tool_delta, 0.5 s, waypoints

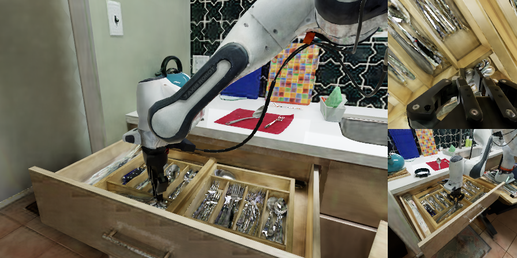R -107 429 607, 0 100 -1, 45 -1 -89, 22. Camera 298, 0 34 94, 100 0 0

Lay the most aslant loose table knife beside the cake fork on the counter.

R508506486501501500478
